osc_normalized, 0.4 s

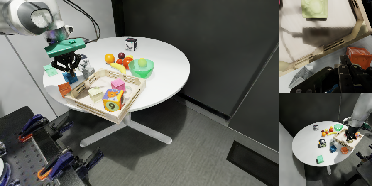R 415 193 125, 3 1 -100, -97 23 -3, 0. Camera 207 -418 487, 56 51 -66, 66 -75 -2

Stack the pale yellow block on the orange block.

[0.127, -0.342, -0.002, -0.008, 0.034, 0.049, -0.24]
